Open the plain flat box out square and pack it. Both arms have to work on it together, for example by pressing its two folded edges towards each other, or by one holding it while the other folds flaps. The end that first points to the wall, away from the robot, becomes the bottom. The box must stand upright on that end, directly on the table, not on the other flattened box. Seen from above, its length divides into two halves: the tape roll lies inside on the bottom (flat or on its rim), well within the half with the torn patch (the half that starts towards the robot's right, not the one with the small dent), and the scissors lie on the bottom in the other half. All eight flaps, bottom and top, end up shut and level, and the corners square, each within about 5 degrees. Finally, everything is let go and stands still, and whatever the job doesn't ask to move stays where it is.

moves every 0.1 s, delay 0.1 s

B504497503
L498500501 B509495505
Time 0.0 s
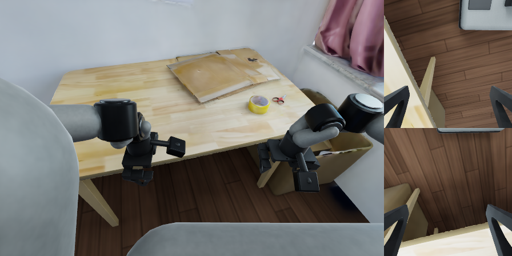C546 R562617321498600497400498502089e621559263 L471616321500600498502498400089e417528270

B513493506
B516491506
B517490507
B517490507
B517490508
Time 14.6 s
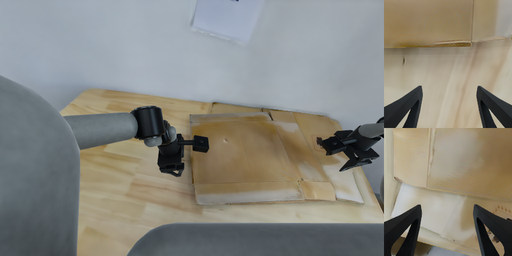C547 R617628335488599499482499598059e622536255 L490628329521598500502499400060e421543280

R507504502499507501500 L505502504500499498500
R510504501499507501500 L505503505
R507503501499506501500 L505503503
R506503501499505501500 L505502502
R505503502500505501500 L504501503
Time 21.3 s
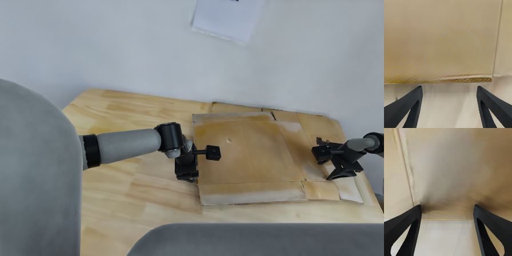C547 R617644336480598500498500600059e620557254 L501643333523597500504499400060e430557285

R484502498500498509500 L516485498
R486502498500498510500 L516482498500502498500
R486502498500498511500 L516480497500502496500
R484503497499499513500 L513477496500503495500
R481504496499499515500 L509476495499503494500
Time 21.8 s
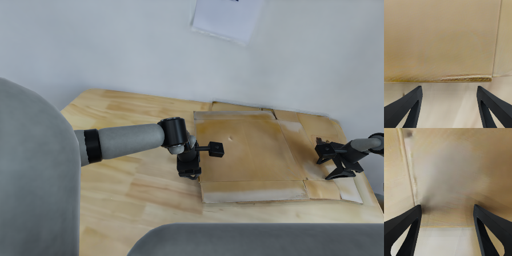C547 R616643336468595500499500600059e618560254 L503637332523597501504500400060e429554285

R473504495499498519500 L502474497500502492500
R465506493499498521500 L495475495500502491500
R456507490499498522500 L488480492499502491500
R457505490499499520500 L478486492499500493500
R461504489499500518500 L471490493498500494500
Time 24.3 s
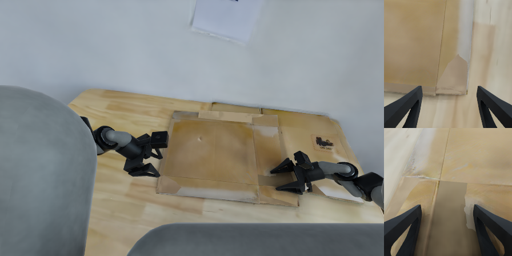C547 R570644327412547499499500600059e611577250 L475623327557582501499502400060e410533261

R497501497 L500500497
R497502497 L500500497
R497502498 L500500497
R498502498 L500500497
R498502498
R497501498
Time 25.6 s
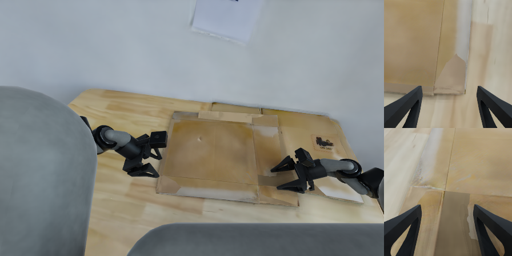C547 R570637327414551499500501600059e616568249 L475624328556583498498499400060e410535263

R526488514499505483500 L492505528501504509500
R528490515500505482500 L492504529501505509500
R528490518501505482500 L494503529501505509500
R528490518501505481500 L493505530502504509500
R527488520501504481500 L493505529502504509500
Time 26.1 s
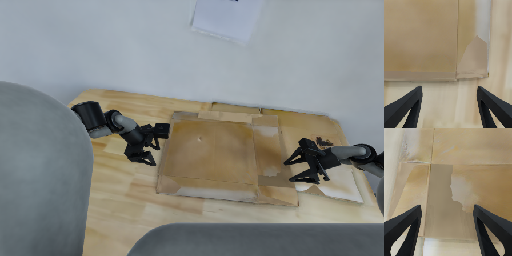C547 R582635332432574504509503599059e621554251 L471627341543590495490499401060e414541270

R523490520500502481500 L495506527501503508500
R520492520501502481500 L496507527501501508500
R510492515502501489500 L498504518501500505500
R506494513501500491500 L499504515501500504500
R509497513500500489500 L496506516502500505500
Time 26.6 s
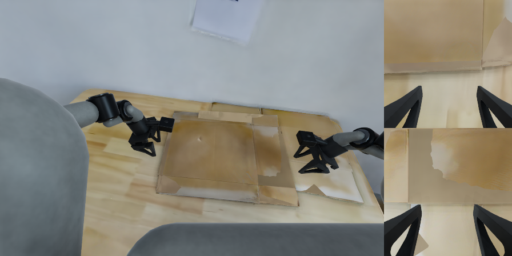C547 R591634337455589504513502599059e622549254 L469630350534594494486498401060e418546277

R506495514500500489500 L496506517502500506500
R503493511501500494500 L500502510501500503500
R503494509501500495500 L499501509501500503500
R505496508501500494500 L497503510501499503500
R503495509501500494500 L496503511501499503500
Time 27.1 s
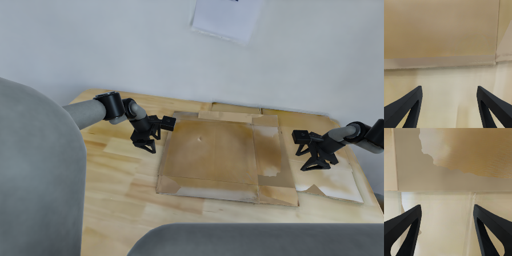C547 R594635340467594503513502599059e621552255 L468633355529596495487499401060e421548280

R502494509501500496500 L498502509
R503494509501500496500 L498501508501500503500
R504494509501500496500 L498501507501500503500
R504495508501501496500 L499501507
R504495508501501496500 L497502507500500503500
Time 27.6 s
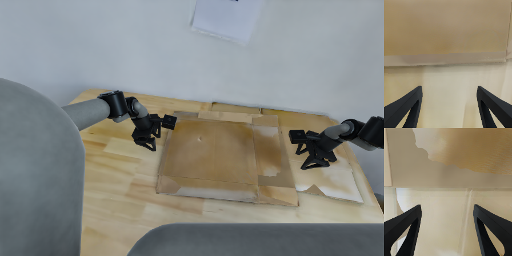C547 R594635341473596502512501599059e620554256 L468634358527596495487499401060e423549282

R503494506501500497500 L497501505
R501493506 L499498504
R502493506 L499498503
R502494505 L499499503
R502494505 L499499503
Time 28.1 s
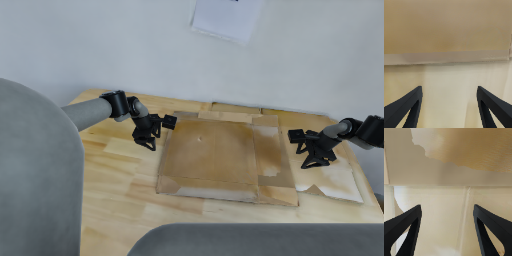C547 R595635342475597502512501599059e620554257 L468634358525597495486498401060e424550283

R501496504 L499499503
R501497502 L498499502
R500498502
hold
hold
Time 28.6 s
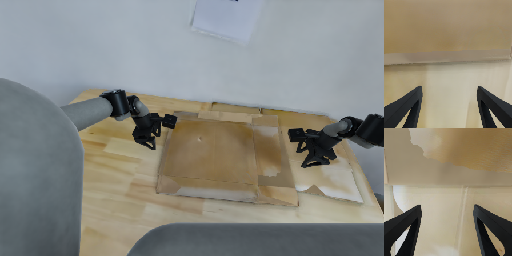C547 R595634342475597502512501599059e620554257 L467634359525597496486499401060e423550283

hold
hold
R485500501501500504500 L504500491502500501530
R470500501501501508500 L508501482503499501530
R460500501501500510500 L512501478504500501518
R460501501501500511500 L510501478504500501500
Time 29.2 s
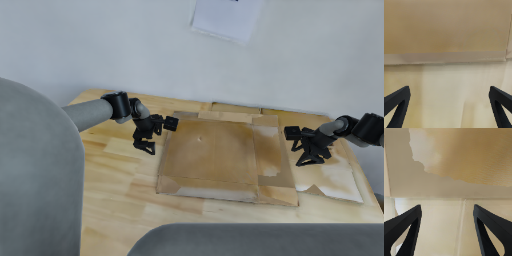C547 R586633344469595504512500599059e619557257 L469633355522598499487502401089e421548281

R460502501501501511500 L510500477504500500500
R460502500501501511500 L511500477503500500500
R459502500501500511500 L510501478503500500500
R460503499501500511500 L511502477504500501500
R460503499501500511500 L511501478504500501500
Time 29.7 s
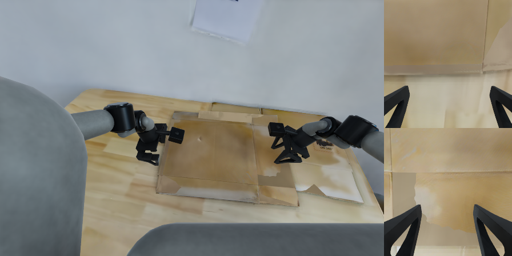C547 R568633345453588507512499599059e615564258 L473633344520598505487508401089e418545276

R460503499500500511500 L511502478503500500500
R459504500500501511500 L510502482504500501500
R460504500501501511500 L510503482504500501500
R461505501501501511500 L513503484504500501500
R461507500500500511500 L513503486504500501500
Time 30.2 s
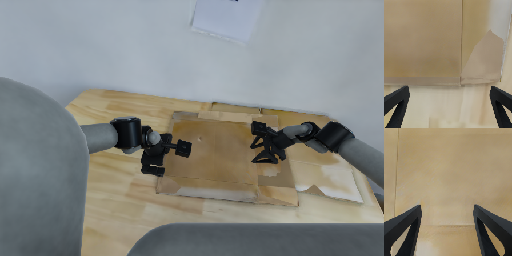C547 R549633346439579509513499599059e610574259 L478634335517598510488512402089e417544273

R461507500500500511500 L514503487504500501500
R462506502501500511500 L515504486504500501500
R462506502502500511500 L516504487504500501500
R462508501502500511500 L516503487504500501500
R467509500501500509500 L515504489503500500500
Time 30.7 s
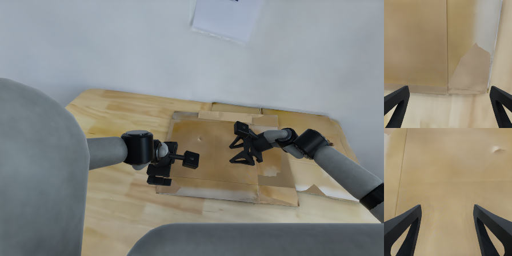C547 R531635348426566509512500599059e602583261 L482636329512598516488517402089e418546273

R473509500501500507500 L513505490503501500500
R478507501501500506500 L511506492
R482507500500500505500 L510505492
R488506499500500503500 L508502496
R492507499 L506505496
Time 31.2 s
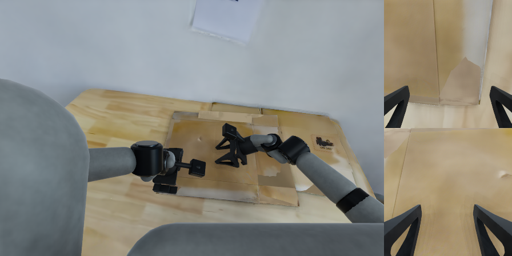C547 R521638348420560509512501599059e596588262 L485638326511598518488519403089e419550274

R495509499501500502500 L506507497502500499500
R495510498 L505509496
R495509498 L503508496
R495508497 L502507497
R495508497 L503506498
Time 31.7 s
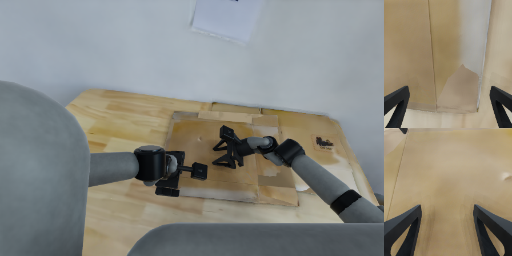C547 R519640349420559510512500599059e594590262 L487641325512597519488521403089e419552274

R496508498 L503507497
R496508498 L503507497
R496505498 L503505497
R497503498 L503502498
R498503498 L503501499
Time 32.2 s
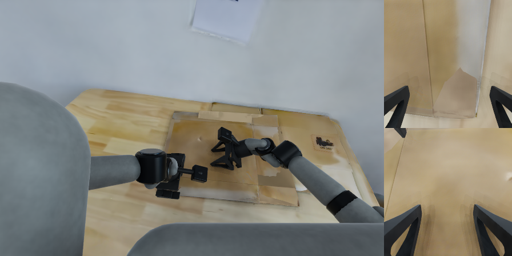C547 R518642349419558510512500599059e593590263 L487643325511598519488520403089e420553274

R499503498 L503501499
R499503498 L502501499
R499503498
R499502498
R500501499
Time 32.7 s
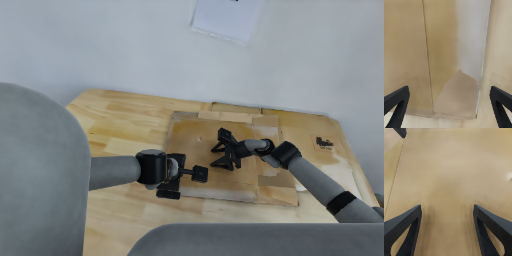C547 R518643348419558510512500599059e592590263 L487643325512597520488521403089e420553274

R500500499
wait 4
R500502500
R500505500
R500506500
R500506500
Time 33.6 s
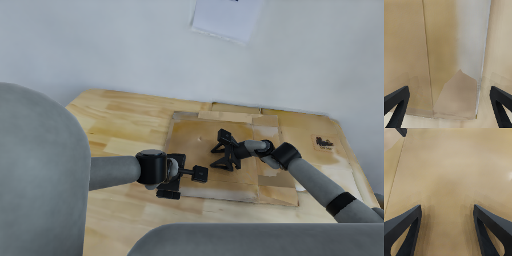C547 R518644348419558510512500599059e592591262 L487643325512597520488521403089e420553274

R499504500
R500504500
R500505500
R500505500
R501504500
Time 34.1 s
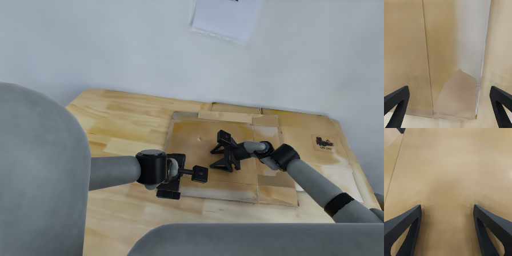C547 R517645348419557510512499599059e591591263 L487643325512597520488521403089e420553274

R502505499
R502505499
R502505499
R502505499
R502506499
R501505499
R502504499
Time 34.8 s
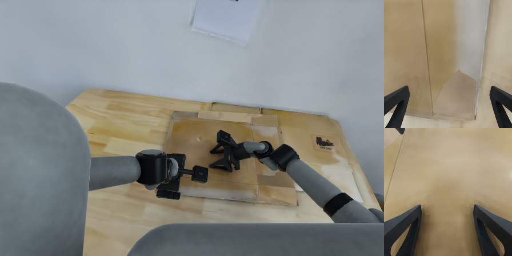C547 R517645349419557510512499599059e591591263 L487643325512597520488521403089e420553274

R502504499
R502504499
R502504499
R502504498
R502504498 L500502500
R502504499 L500504500
R501504499 L500506500
R501504499 L502505501
R502504499 L502505501
R502504498 L502504502
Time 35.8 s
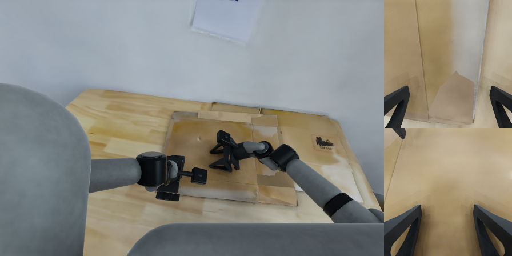C547 R517645349419557510512499599059e591591263 L487646324511597519489520403089e420555274

R502504498 L502505502
R502504499 L502505503500501500500
R501504499 L502504503
R501504499 L500500500
R502504498 L500500500
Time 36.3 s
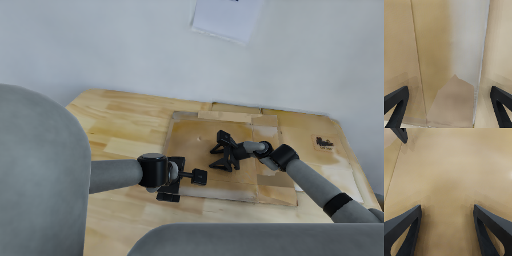C547 R517645349419557510512499599059e591591263 L487647324511598519488520403090e421555274

R502504498 L500499501
R502504498 L501498501
R501504499 L501497500
R501504499 L501496500
R501504499 L499497501
R502504498 L500498501
R502504498 L501498500
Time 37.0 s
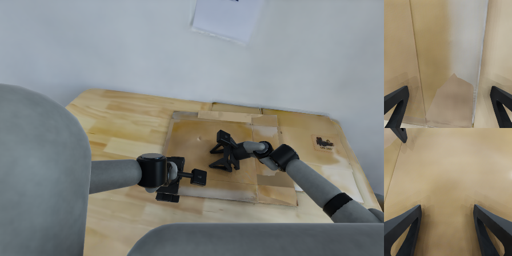C547 R517645349419557510512499599059e591591263 L486647324511598519488520403090e421555274

R502504498 L501498500
R501504498 L502497503
R501504499 L503497506
R501504499 L503498506
R502504498 L503498507
R502505498 L502499506
R502504498 L501499507
R501504498 L501499507
R501504499 L501499507
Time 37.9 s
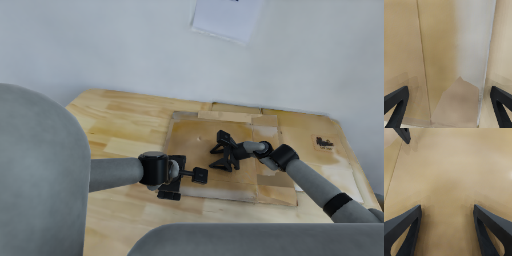C547 R517645349419557510512499599059e591591263 L487647326512597519488521403090e421555275

R501504499 L500499507
R502504498 L501499506
R502505498 L500499503
R502504498
R501504498
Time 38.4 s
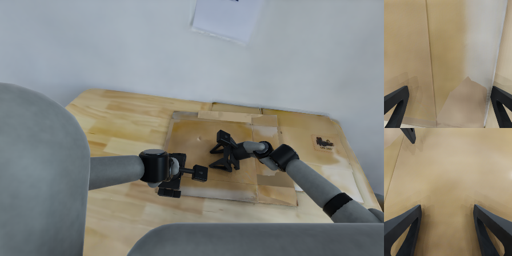C547 R517645349419557510512499599059e591591263 L487647328511597519488521403090e422556276

R501504498
R501504499
R501504499 L501499502
R502504498 L501499502
R502505498
R502504499
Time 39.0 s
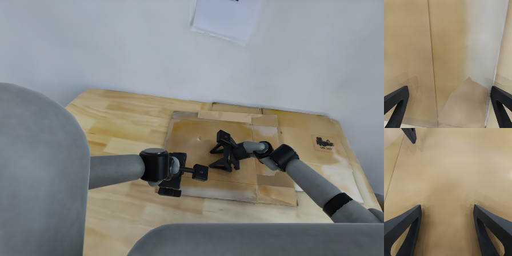C547 R517645349419557510512499599059e591591263 L488647328511598519487520403090e422556276

R501504498
R502504498
R501504498
R501504499 L499500498
R501504499 L499500495
R502504498 L500502496
R502505498 L500503497
R501504498 L501502500
R501504499 L501501502
R502504499 L501501501
R502505498 L501501503
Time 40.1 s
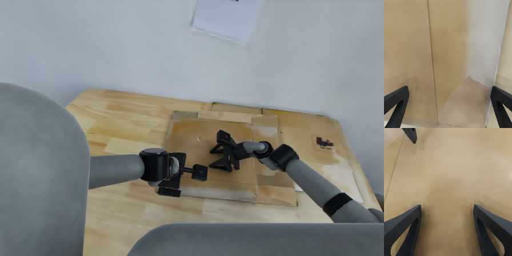C547 R517645349419557510512499599059e591591263 L487647328511598519487520403090e422556276

R502505498 L501501505
R502504498 L501501503
R502504498
R501504499
R501504499
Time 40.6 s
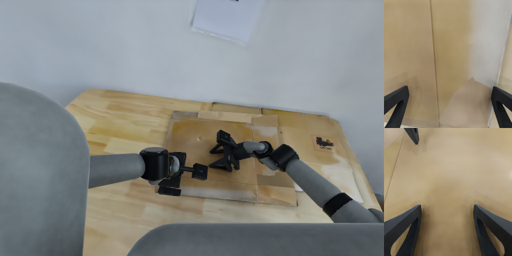C547 R517645349418557510512499599059e591591263 L487647329511598518487520403090e422556276

R501504498
R502504498
R501504498
R501504499
R501504499
R502504498 L500491500500498499500
R502504498 L500481500500497499500
R502504498 L499481500498492498500
R501504499 L495488500495487497500
R501504499 L494495497493484496500
R501504498 L496500493491483495500
